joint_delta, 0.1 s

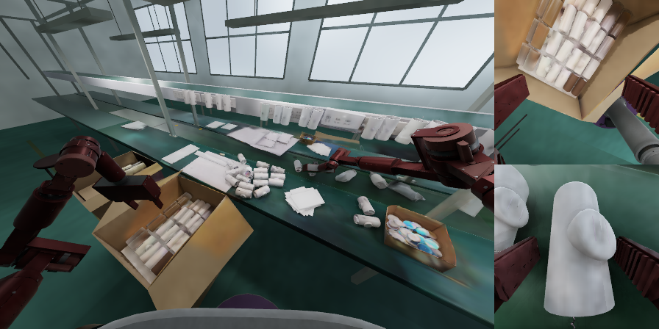R joints 5 72 -42 -42 82 25 55, 855 -443 15, 70 -9 -71, -11 -99 1, 70. L joints 25 55 -55 -115 -71 126 -60, 429 404 181, 12 -2 -99, 3 -100 3, 92. Base. Camera 95 -1 648, 79 1 -61, 2 -100 0

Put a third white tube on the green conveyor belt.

R533490477437453505579501 B500500500
